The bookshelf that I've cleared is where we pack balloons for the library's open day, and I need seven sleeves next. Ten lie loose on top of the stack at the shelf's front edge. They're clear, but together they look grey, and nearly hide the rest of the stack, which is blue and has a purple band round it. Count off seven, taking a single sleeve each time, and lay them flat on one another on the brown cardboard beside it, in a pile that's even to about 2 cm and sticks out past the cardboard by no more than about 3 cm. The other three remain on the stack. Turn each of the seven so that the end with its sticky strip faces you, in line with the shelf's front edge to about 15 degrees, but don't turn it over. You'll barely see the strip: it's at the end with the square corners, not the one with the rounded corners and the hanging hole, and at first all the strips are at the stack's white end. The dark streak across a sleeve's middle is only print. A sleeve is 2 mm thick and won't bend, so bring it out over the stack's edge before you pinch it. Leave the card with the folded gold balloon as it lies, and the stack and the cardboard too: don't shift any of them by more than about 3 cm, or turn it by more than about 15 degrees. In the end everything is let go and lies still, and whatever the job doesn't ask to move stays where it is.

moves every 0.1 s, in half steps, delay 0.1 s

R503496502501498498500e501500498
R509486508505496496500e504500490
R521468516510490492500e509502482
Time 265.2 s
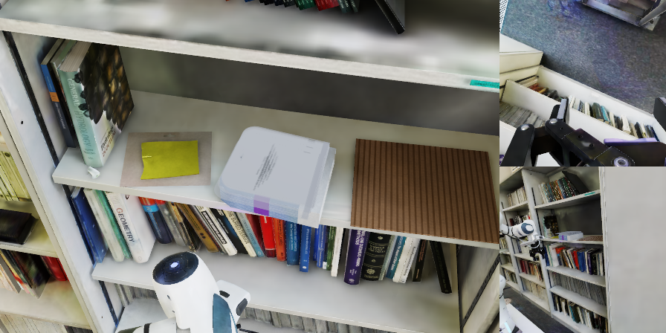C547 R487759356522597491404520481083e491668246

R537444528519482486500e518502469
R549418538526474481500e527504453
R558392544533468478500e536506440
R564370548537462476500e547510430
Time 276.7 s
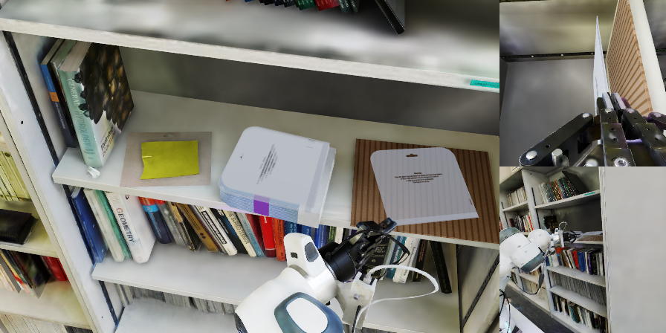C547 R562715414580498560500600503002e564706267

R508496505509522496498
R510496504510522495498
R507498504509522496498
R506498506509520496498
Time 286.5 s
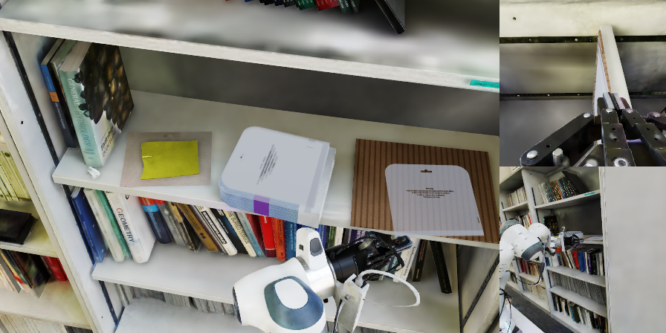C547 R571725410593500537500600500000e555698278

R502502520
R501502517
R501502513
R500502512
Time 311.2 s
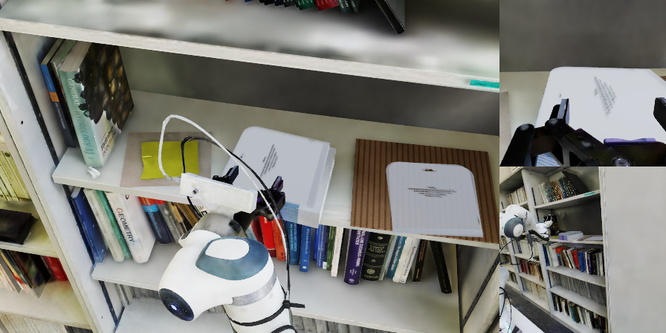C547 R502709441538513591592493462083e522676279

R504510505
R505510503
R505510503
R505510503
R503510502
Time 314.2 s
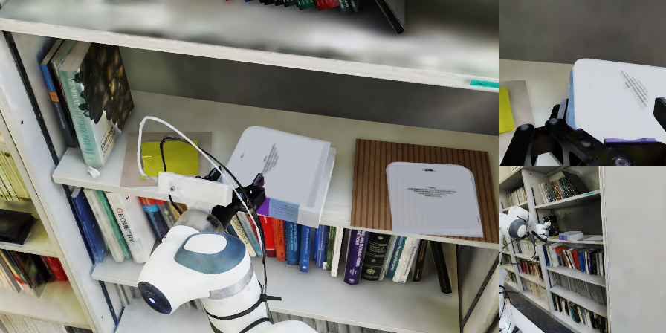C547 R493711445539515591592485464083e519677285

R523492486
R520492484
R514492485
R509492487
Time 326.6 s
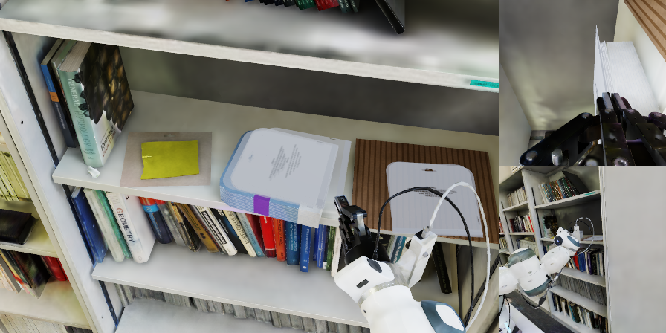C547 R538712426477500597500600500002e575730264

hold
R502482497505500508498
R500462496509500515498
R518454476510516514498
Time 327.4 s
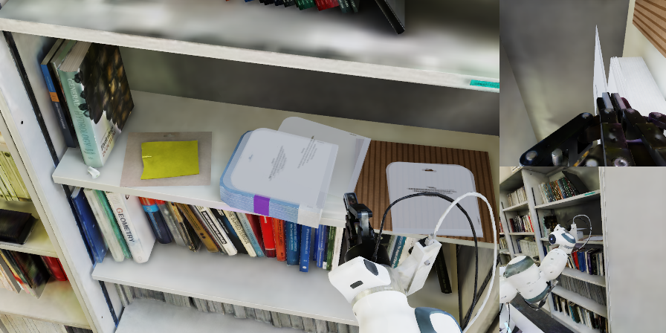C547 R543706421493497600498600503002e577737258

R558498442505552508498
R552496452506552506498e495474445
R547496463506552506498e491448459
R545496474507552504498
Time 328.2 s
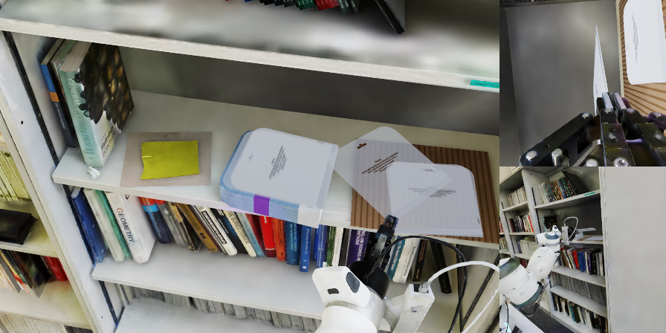C547 R560707409548498588497600504002e576733247

R524490511508554495498
R515504517508550495498e441358574
R508518521507544497498e436368578
R508526521504538498498
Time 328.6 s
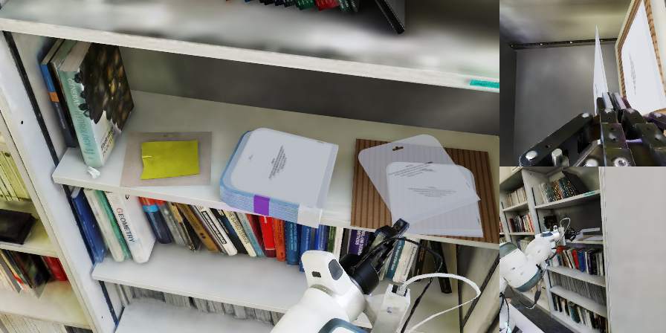C547 R565709408570497572499600505002e572719253

R509512523505526496498
R509504523507522497498e442410551
R510504521507520500498e442420546
R510504521507520500498
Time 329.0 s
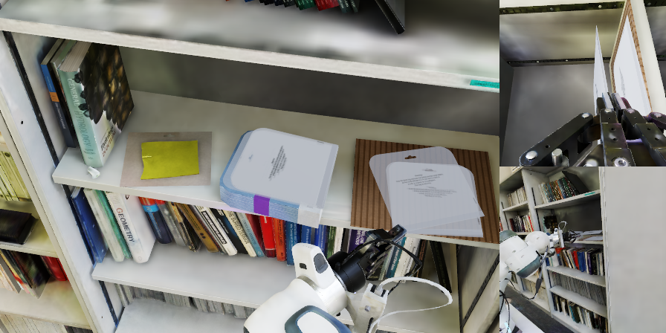C547 R565714408579497561501600505002e567708260

R505502522507518497498
R502502523507518497498
R501504524507516500498e451452554
R499502523507514500498e455456545
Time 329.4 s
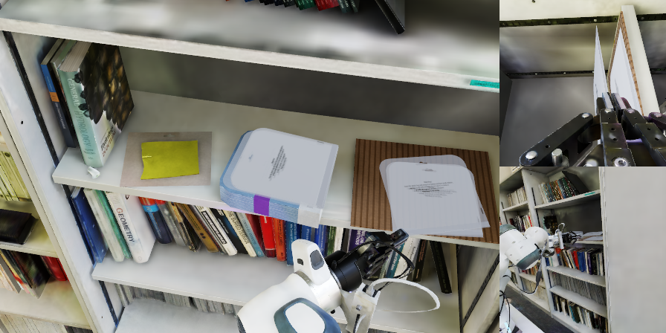C547 R567717408585496553502600504002e562702265

R500492522507508500498
R499484521507504500498
R500484519507502500498
R502486520506502502498
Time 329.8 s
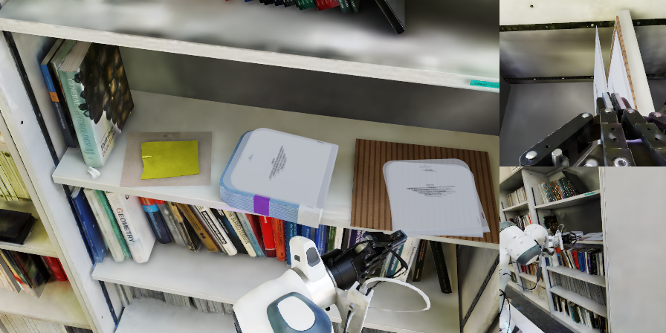C547 R567718408587495550503600504002e559699268

R500490519506500502498
R498492518
R496494517
R497498512
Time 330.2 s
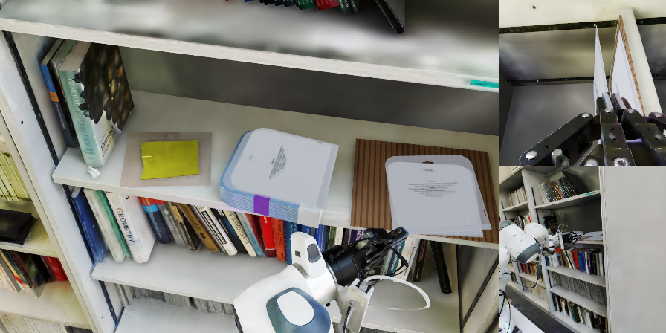C547 R567716410587495548502600507002e558697269

R497500508
R501502503
hold
R501504498
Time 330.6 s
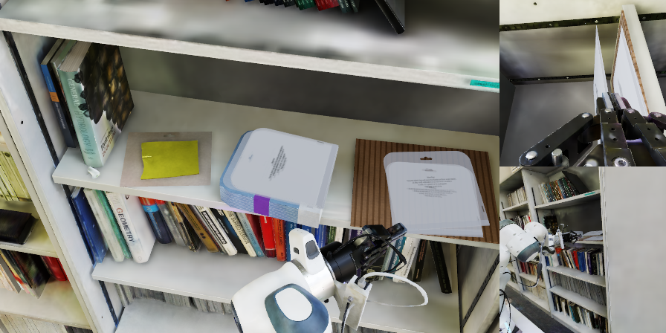C547 R566716411587494549502600508002e557697270

R501504498
hold
hold
hold
hold
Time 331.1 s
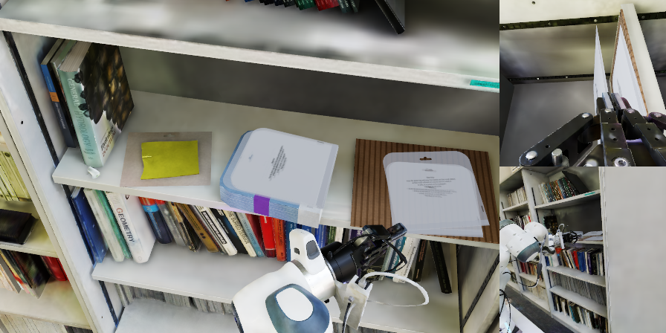C547 R567716411587494549502600507002e557697270

hold
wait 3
R498524499497500501498
R502548501494500501498
R503556502492500502498
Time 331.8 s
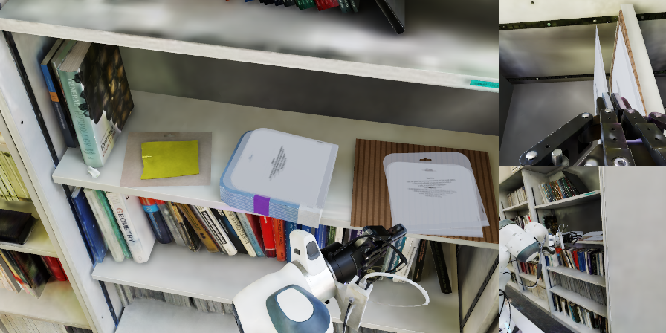C547 R567717411587495549502600507002e557697270

R502554504492500502498
R498534506494500501516e494498513
R495518508497500501516e494496513
R495508508500502500515
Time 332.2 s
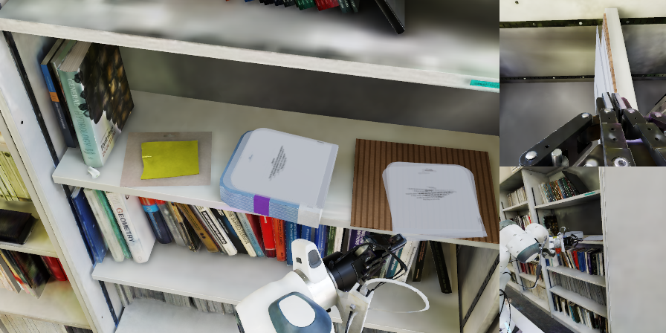C547 R568724411587497550502600502007e557697270

R495504508500502500507
R496502507
R497500505
R500498504
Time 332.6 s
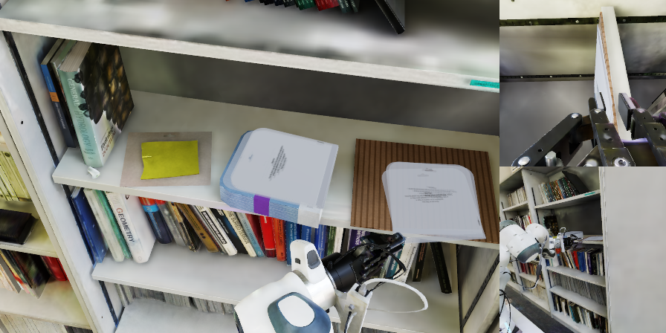C547 R567725411587498550501600502018e557697271

R502496504
R503494502
R503494499
R501496498
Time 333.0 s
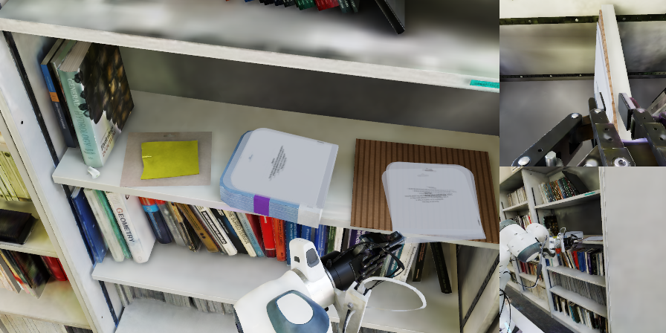C547 R567725412587498550501600502018e556697272

R511498471499500502500
R519502451496500502500
R521502440
R514498448496498502492
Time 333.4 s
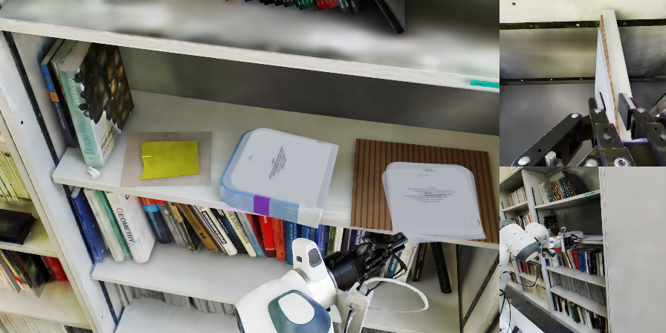C547 R569725410588498548501600502018e556696270

R502498463496496502492
R492498486496494502483
R489500502496494502490
R492500516497494501492
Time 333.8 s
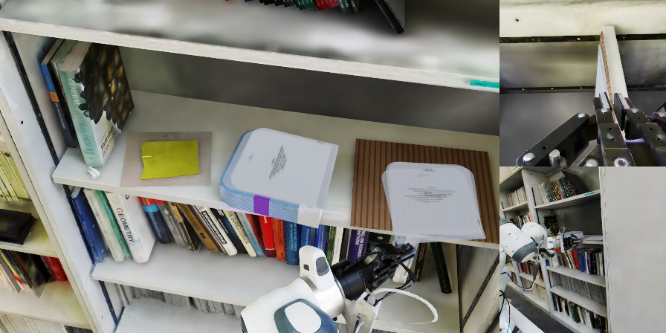C547 R571724405588499547501600501004e557696266

R493500526497494501500
R496500533497494501500
R498500537497494501500
R500500531497494501500
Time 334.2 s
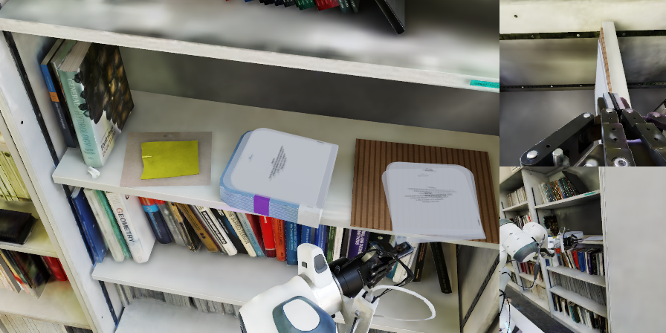C547 R570725407588499547501600502000e557696268

R501498529497494501500
R502498527497494501500
R502498530496494500500
R501500532496494500500e496502514
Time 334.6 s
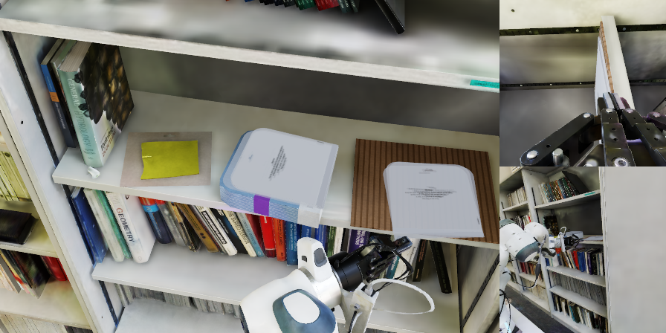C547 R570724410588499547500600502000e556696270

R500500526496494500500e497500512
R499500521497494498500
R499500513497496498500
R498500511496496500500
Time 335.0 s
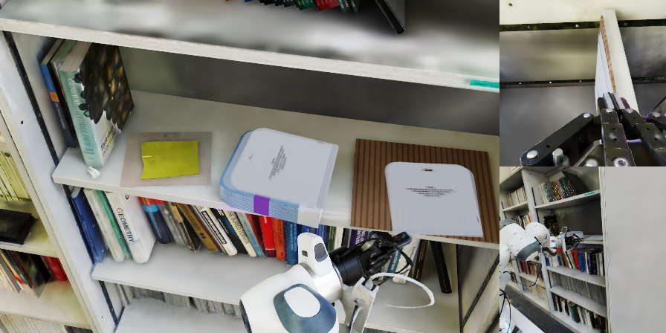C547 R571724412588499547500600502000e556696272

R499502509496496500500
R499502509496496500500
R500502507
R500502504
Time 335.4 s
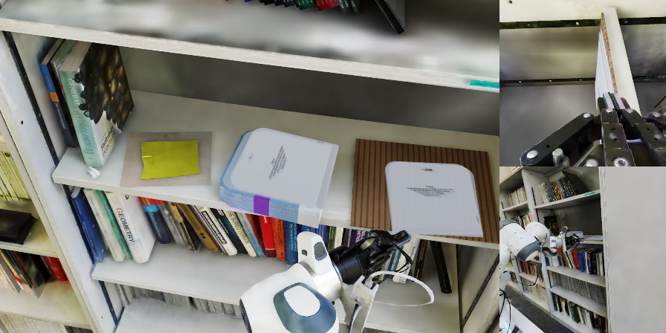C547 R570724413588499548500600502000e555696272

hold
hold
hold
hold
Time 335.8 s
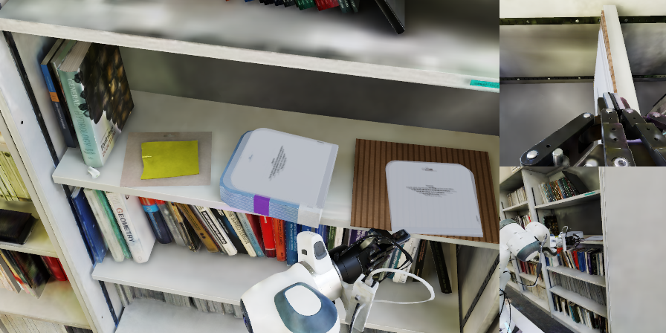C547 R570724414587500549500600500000e555696272

hold
R502500482502500501514
R500500467502500501506
R490498441
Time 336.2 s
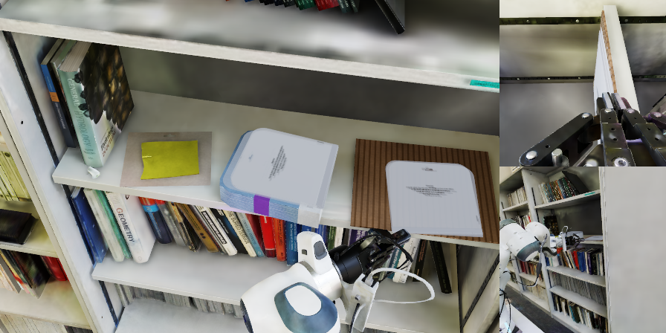C547 R571724413587500549500600500006e556696271

R476494418
R457490423487492494500
R445486434474488488500
R426480456464484482540
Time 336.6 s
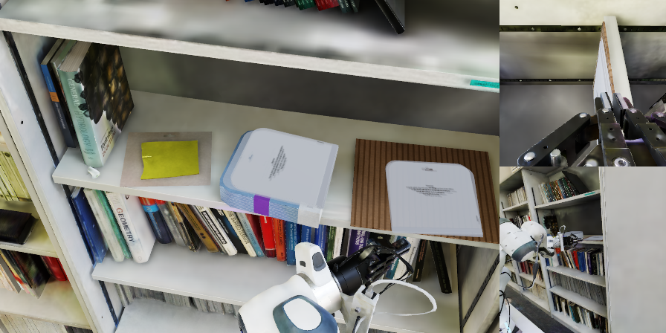C547 R568723406586500550502600497006e556694265

R413476473460480477540
R403472485461480475540
R400470493463482476540
R416474494471486479540
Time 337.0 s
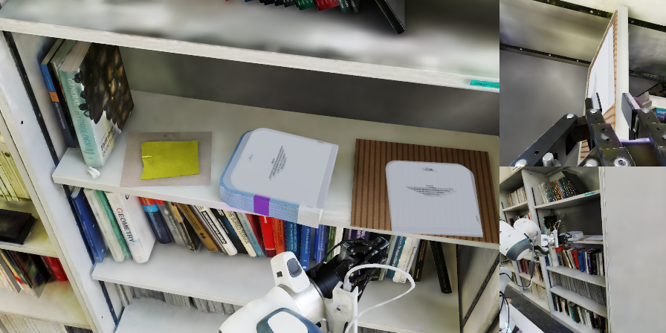C547 R556720404581503559513597478029e554692260

R419474501474488481540
R417474507475488479540
R418474510474488481533
R412472515475488479525
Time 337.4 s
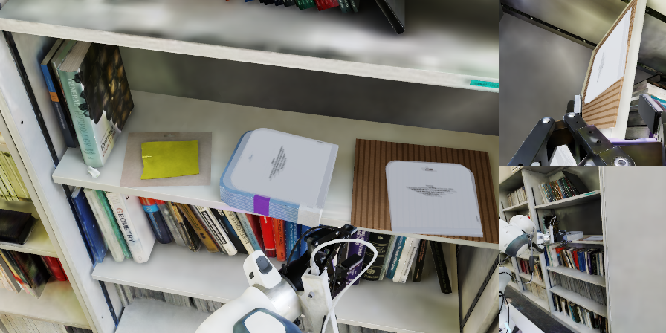C547 R543716405576504564524591465062e551688260

R411470521475488479516
R414468523475488479508
R413466528475488479500
R413464532475488479500
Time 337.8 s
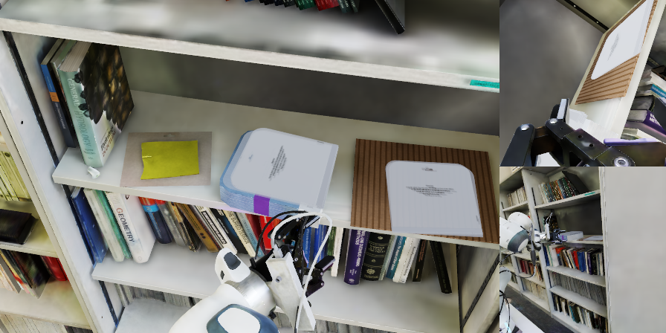C547 R530714408572505570537582456083e546685264

R420466532477488481500
R420466537476488478500
R420468539476486475500
R431472537478488479500
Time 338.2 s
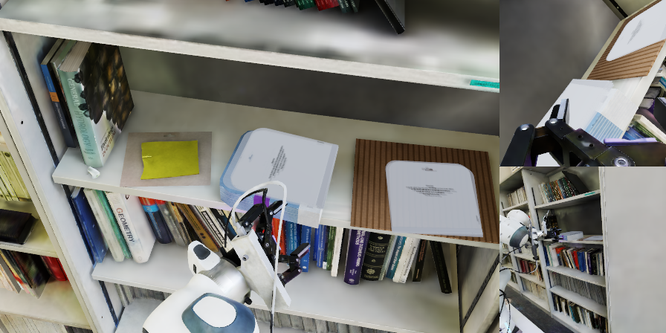C547 R517710413566507574549571449083e541682268

R432476544477486476500
R433478550476486475500e444476528
R449482543481490478500e452480524
R450482549478488474500
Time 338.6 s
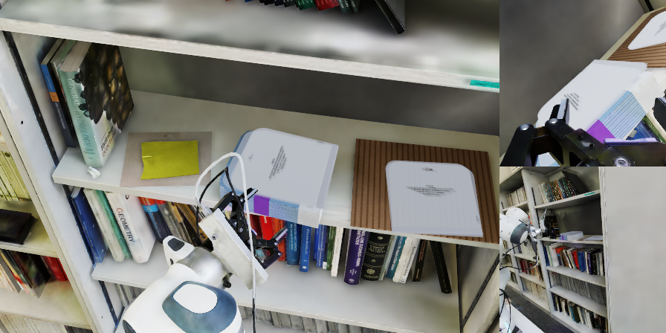C547 R506707419560508579562558447083e536680272

R448484555476486471500
R450488563472482466500
R457490567472480466500
R470492566471480463500
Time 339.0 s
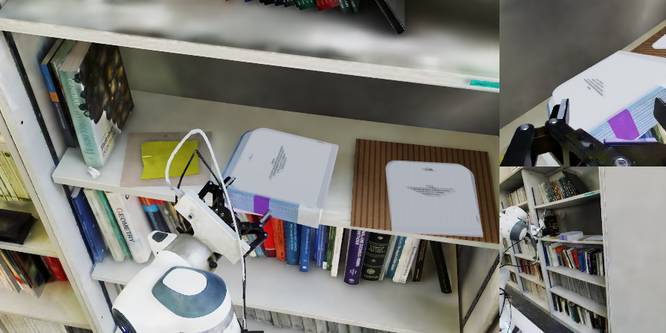C547 R497705426554510584575540447083e530678276

R481496566471480463500
R494502562474480462500
R501506558476480463500
R505506544482486472500
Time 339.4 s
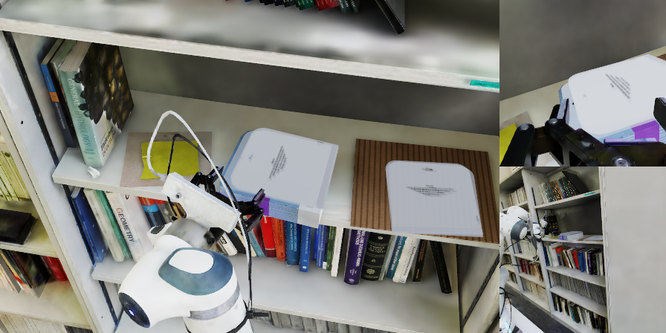C547 R494705435546512588586517452083e526678280

R507506538486486474500
R507506533488484474500
R508506529488484474500
R509506523493488481500
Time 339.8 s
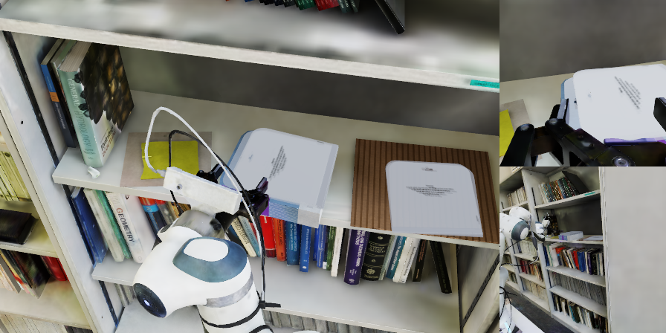C547 R495706441541514590591500458083e526679282

R508508517495494490500
R504512512499496494500
R502514508
R501516506
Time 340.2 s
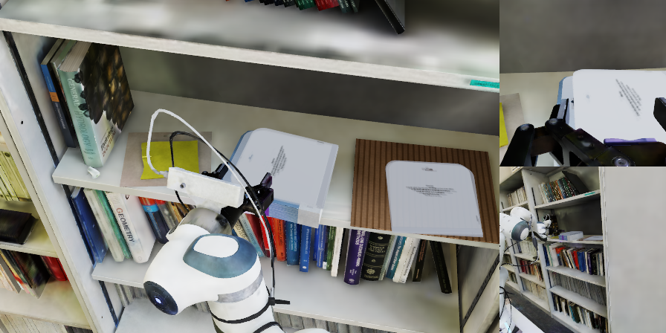C547 R497707443539514591592493462083e526679282

R504518505
R502518504
R501520503
R499518502
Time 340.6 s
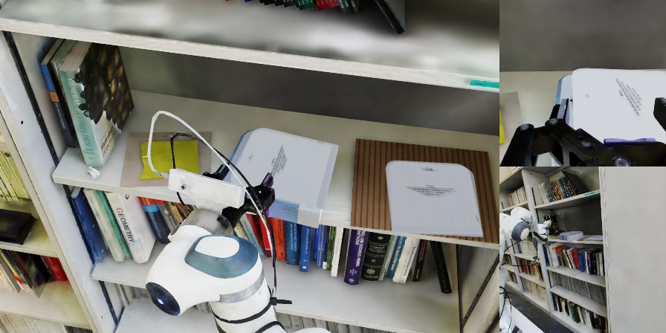C547 R497708443539514591592492462083e526679283

R499516502
R499516502
R499516502
R497514501
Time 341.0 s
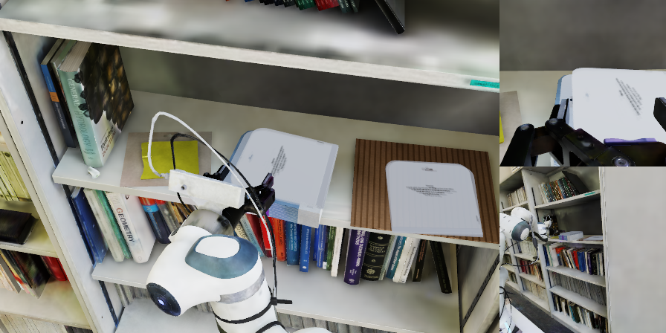C547 R497708443539514591592491462083e527679283

R498512499
R500506500
hold
hold
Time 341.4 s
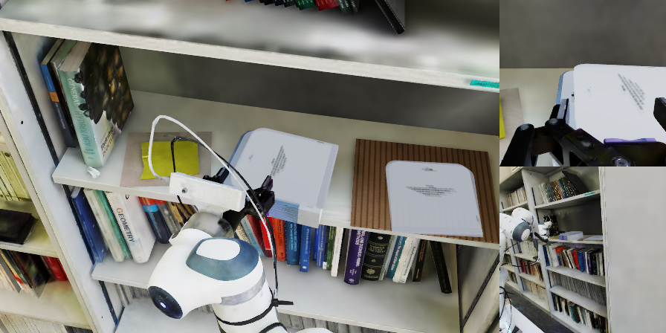C547 R497710443538514591592492463083e527680283

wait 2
R498496499
R501496498
R501496498
R501496498
R501496498
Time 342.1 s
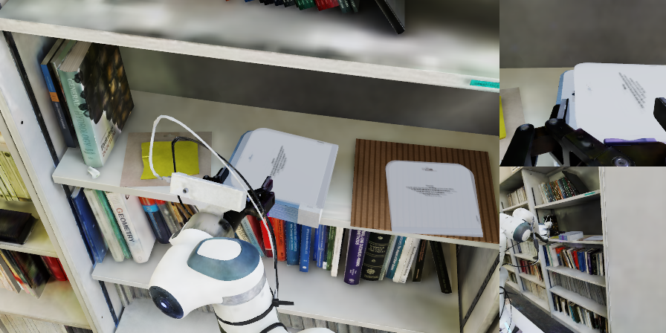C547 R497710443538514591593493463083e528680284

hold
hold
hold
hold
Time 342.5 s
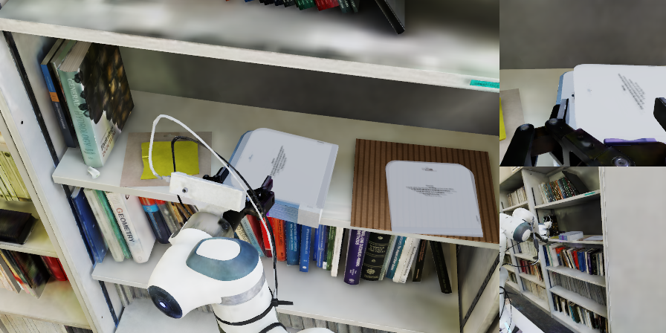C547 R497710443538514591592493462083e528680284

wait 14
R500500500500500500460
R500500500500500500460
R500500500500500500460
R500500500500500500460
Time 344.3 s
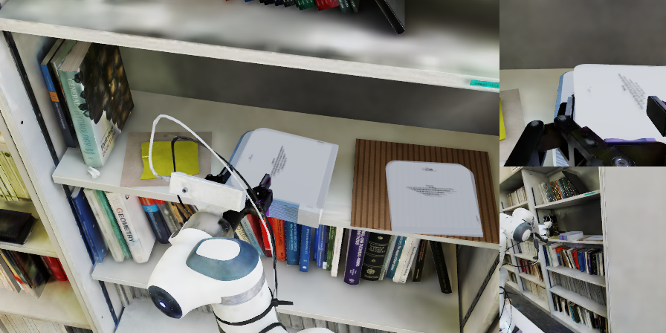C547 R497710443538514591592493462067e528680284

R500500500500500500460
R501500498500500500462
R501500498500500500471
R500500500500500500479
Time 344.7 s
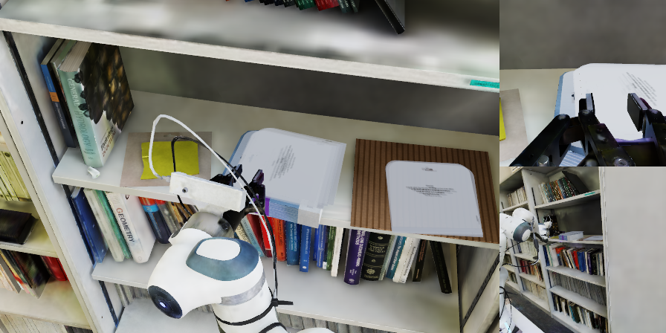C547 R497710443538514591592493462032e528680284

R500500500500500500488
hold
hold
hold
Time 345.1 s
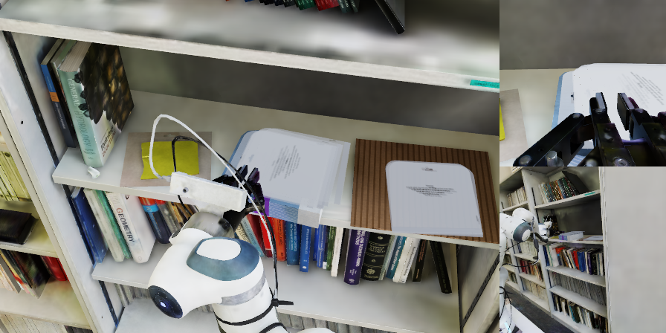C547 R497710443538514591592493462015e528680283

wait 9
R492486483500500500514
R485470467500500500514
R489468443506496516512
R497476427512494529500
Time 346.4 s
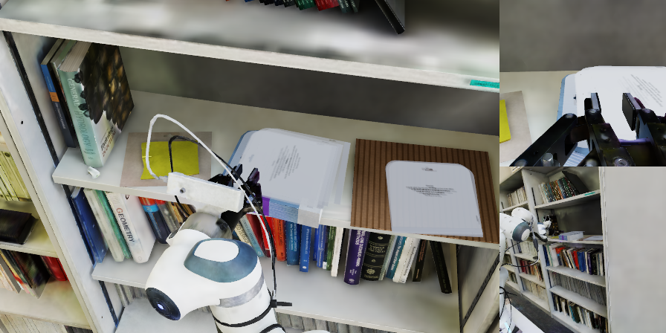C547 R495707441537513592593494463028e529680281

R517490418515490540500
R530502415518486547500
R545504417519482552500
R557502418518480557500
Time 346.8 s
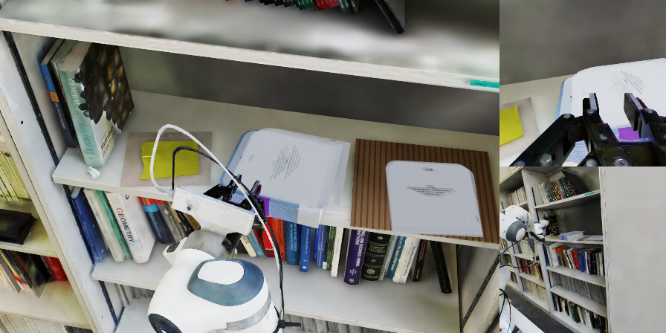C547 R497705430533511594593512465029e534679271

R567502421517478558510
R570500424519478560510
R549496441514482545508
R549498446514482545500
